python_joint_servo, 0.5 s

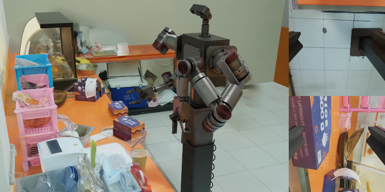R joints 46 -103 -58 -93 -32 -38 -48, 291 -462 96, 98 0 -21, 21 1 98, 76. L joints 35 48 -66 -114 -80 129 -69, 322 457 223, 2 -3 -100, 1 -100 3, 82. Camera 936 1678 932, -32 -88 -34, -94 34 0
right.servo_j([0.797, -1.793, -1.009, -1.628, -0.566, -0.655, -0.843])
right.gripper.move(0.076)
left.servo_j([0.607, 0.831, -1.144, -1.994, -1.391, 2.252, -1.212])
left.gripper.move(0.082)

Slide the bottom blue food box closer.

right.servo_j([1.083, -1.728, -0.912, -0.958, -0.428, -1.132, -1.137])
left.servo_j([0.601, 0.838, -1.139, -1.993, -1.389, 2.252, -1.218])
